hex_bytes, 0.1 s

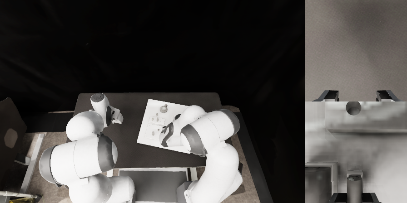R 172 1165 445, 0 100 0, 98 0 -21, 14. L -278 1020 495, 0 100 0, 98 0 -21, 39. Camera 1200, 1 84 54, 100 -1 0

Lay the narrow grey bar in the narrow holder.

80080C811800800800FFF8008008008008008007D8
